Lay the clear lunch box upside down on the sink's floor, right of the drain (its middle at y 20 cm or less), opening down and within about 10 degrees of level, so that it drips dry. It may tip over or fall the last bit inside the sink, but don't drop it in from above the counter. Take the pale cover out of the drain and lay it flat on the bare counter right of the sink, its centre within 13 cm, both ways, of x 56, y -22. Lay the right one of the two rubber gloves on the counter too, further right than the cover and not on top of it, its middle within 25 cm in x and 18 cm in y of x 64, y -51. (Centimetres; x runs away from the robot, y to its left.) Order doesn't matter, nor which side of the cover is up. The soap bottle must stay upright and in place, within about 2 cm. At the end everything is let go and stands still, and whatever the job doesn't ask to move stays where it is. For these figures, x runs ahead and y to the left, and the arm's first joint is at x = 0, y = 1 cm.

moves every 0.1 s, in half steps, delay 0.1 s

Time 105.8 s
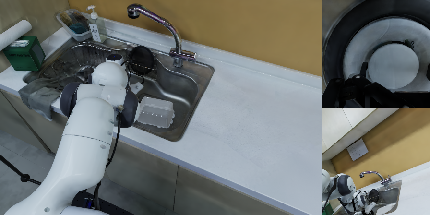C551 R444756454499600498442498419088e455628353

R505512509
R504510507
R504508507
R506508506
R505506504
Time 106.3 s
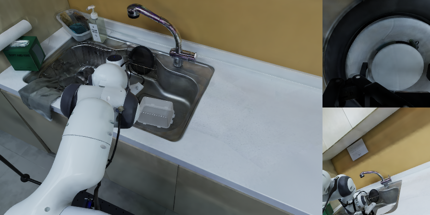C551 R444757455499600499442499419088e455629354

R504506502
R504502502
hold
hold
hold
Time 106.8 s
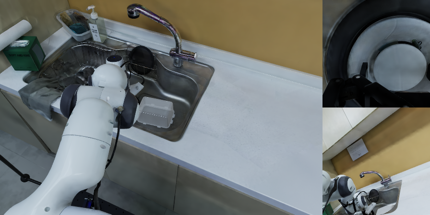C551 R444757455500600499443500418088e455630354

hold
hold
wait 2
R502502499500500500460
R499502498500500500460
R499502498500500500460
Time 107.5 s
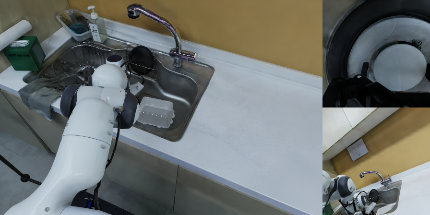C551 R444757455500600500443500418077e455630354

R498498497500500500460
R501500497500500500460
R501500497500500500460
R501500497500500500460
hold
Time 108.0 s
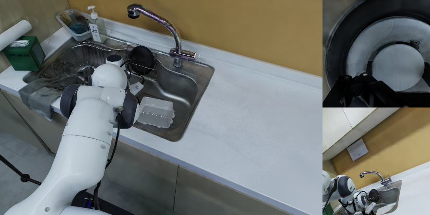C551 R444757455500600499443500418075e455628353

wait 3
R499486498
R497474499
R490448499
R484422500
R477382500
R471346498
R473320493
R475308484
R481328463495504503490
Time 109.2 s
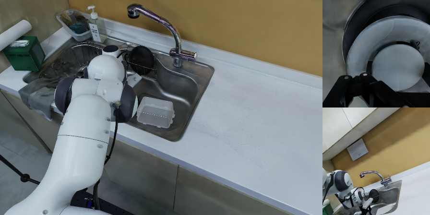C551 R442738460501600503445504416075e454618352

R485354446490506503490
R490390441490506503490
R491416443489506504490
R490444446489506504490
R488462451491508505490
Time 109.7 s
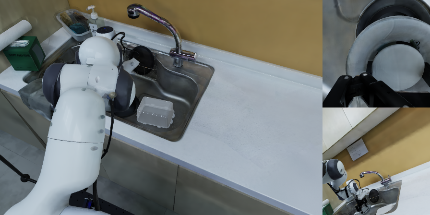C551 R442720459502600503445504416075e454605349

R486472455491506505490
R485476458491506505490
R485474462493506504490
R485472465493506504490
R488474468493506504490
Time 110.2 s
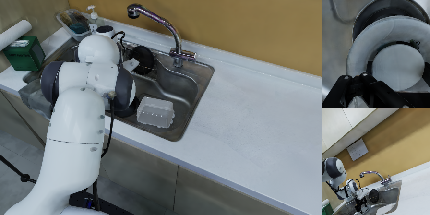C551 R441719457501600502444502417075e455602347

R493480472495504503490
R498490480
R500500488
R500506496
R499508503
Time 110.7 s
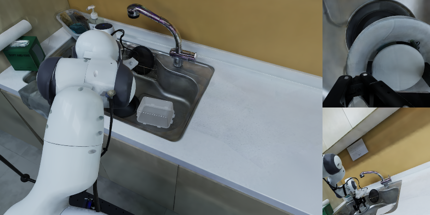C551 R440716452500600499443500418075e455598346

R500506507
R499502510
R499502510
R499502510
R499502510
R499502510
R499502510
R499502510
R500504507
R499506505
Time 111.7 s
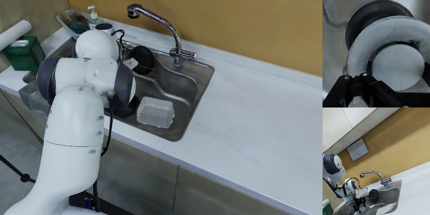C551 R440716453500600500443500418075e455598346

R499506505
R498504504
hold
hold
hold
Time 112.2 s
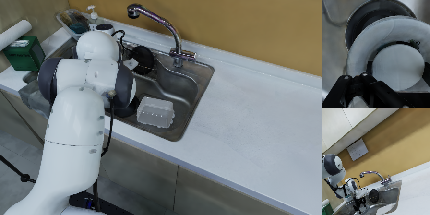C551 R440717453500600500442500418075e455599346

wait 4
R507484496
R509468492
R517436486
R523406475
R534374460
R541352442
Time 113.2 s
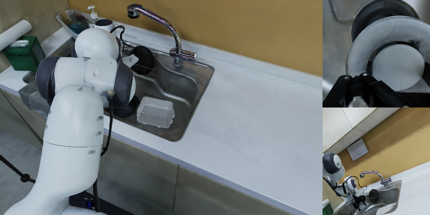C551 R442708456500600502442502419075e456594343

R559354418493498500490
R575364402493498500490
R595396384493502500490
R609424373493506500490
R621456364493508500490
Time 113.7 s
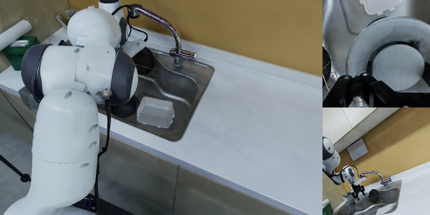C551 R456684447500600502440502420075e460580332

R624476362494508501490
R625488364496508500490
R624494370500508500490
R624494374500508500490
R622494375502508499490
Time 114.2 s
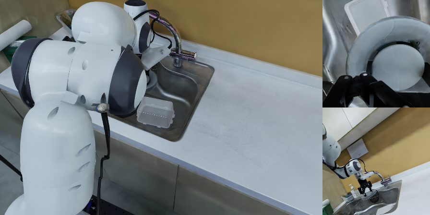C551 R480682429499600499434499425075e465569320

R621492378502508499490
R620490379502508499490
R618490380502510499490
R617492382502510499490
R615492383502508499490
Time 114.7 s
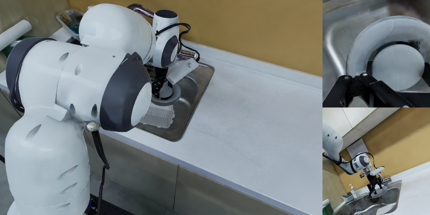C551 R505681411500600499429499430075e468564310

R615494386502508499490
R613494387502508499490
R614494389502510499490
R613494392503510501490
R611494393503508501490
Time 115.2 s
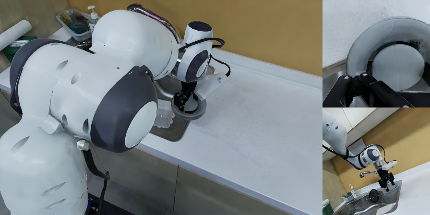C551 R530681393500600499424499435075e472562304

R611502395503510501490
R607508397503510501490
R577538421503506501490
R550566446
R520582470
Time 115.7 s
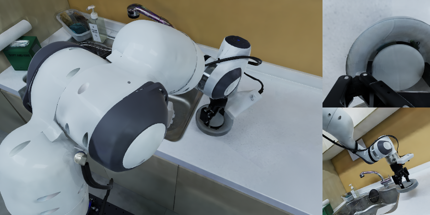C551 R551683377501600499420500440075e477562301

R501588486
R495574491
R495560491
R495536491
R495518491
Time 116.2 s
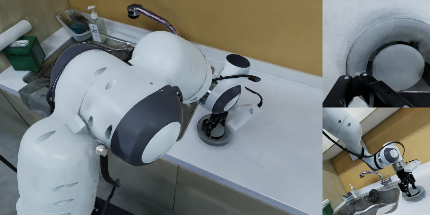C551 R551696376500600499420499440075e481566305

R495506491
R494502490
R494502490502498499514
R494502490500500500514
R493502488500500500514
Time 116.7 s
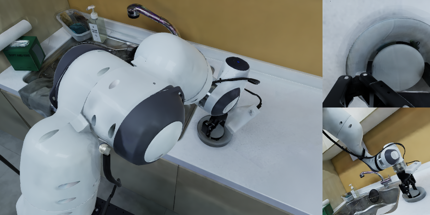C551 R551697376500600500421500439080e482566305

R494500490500500500508
R496498493
R498498497
hold
hold
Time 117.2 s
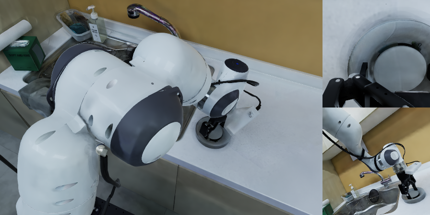C551 R550697375500600500421500439089e481565304

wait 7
R501482502
R501466502
R500434500
R497406499
R465390504498498501500
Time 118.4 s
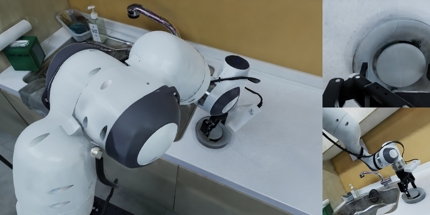C551 R551691376502600501421502439089e478563302

R434382510498494501500
R390416521500490500500
R355452525500488500500
R334486524500490500500
R328504522502490499500
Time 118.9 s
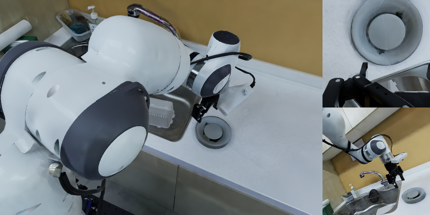C551 R534676381502600503426504433089e467557295

R337508524504492495500
R341508524506492494500
R344504525506492494500
R346502526506492494500
R347500527506492494500
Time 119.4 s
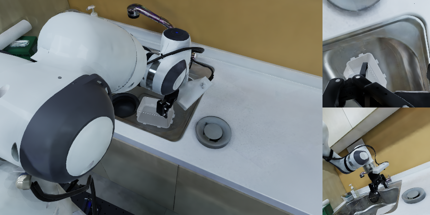C551 R504677388503600506433507426089e457554290

R348500529506492494500
R348502529508490493500
R349502531507490492500
R349504531507490492500
R352504532507490492500
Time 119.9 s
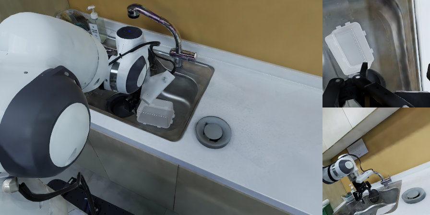C551 R474677395505599511440512421089e450553287

R356504534507490492500
R357504536507490492500
R356504538505490493500
R354506542505490493500
R350510549506490494500
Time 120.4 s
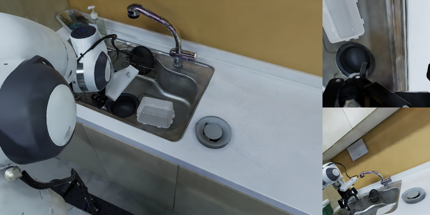C551 R445677399508599515448517416089e446553288

R347510555506490494500
R347512560505490497500
R344514562505490497500
R345514563505490497500
R343516564505490497500
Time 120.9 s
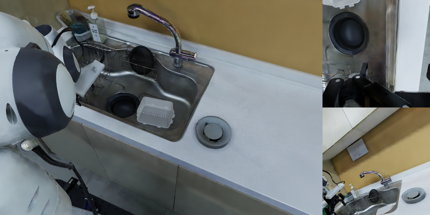C551 R417677406509597521457523413089e443555295

R342518563502490496500
R343522564501492495500
R346528565
R348532568
R363536567
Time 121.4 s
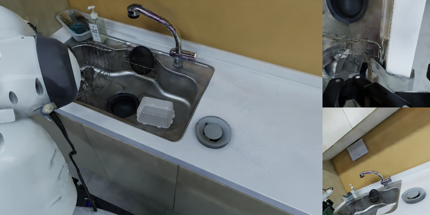C551 R388679413509596525465526410089e440561309

R377538568497506499500
R408534562498508497500
R432530555498508497500
R463522544500508496500
R483514535500506496500
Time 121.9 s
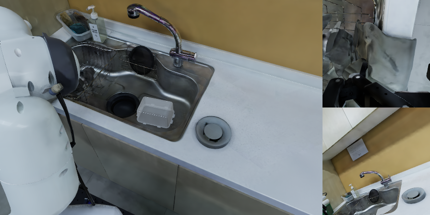C551 R370683419507597523465524410089e435569320

R497508527501506495500
R503506521501506495500
R503504517501506495500
R503506517501506495500
R501506513501506495500
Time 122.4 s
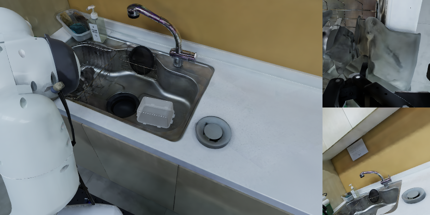C551 R369684421508597524464525410089e434571323

R499506510
R497506506
hold
hold
hold
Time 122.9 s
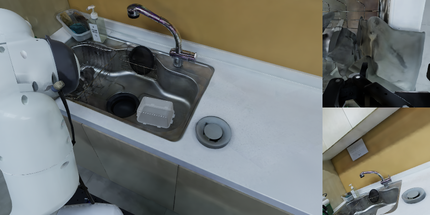C551 R369685423510597524463526411089e433573325

R502496496
R502496496
R502496496
R502496496
R502496496
R502496496
R502496496
R502496496
R502498496
R502498496
R502500496
R502500496
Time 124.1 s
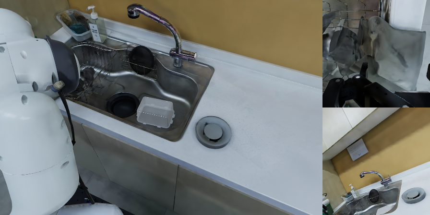C551 R369685423511597524462526411089e433573325

R501500495
R501502495
R500526493
R499546489
R496552493
R492556502
R487556510501500506500
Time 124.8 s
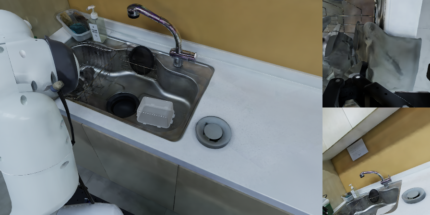C551 R371689420513597523463526411089e433573325

R486550515501500506500
R488546519502500508500
R488540523504500507500
R486534524504500507500
R485532522503500505500
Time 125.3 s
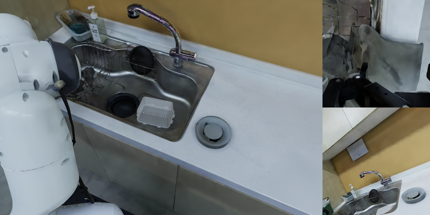C551 R371695420512597522463525411089e433575327

R483532519503500505500
R481532520503500505500
R480530521504500507500
R480526521504500507500
R481520520504500507500
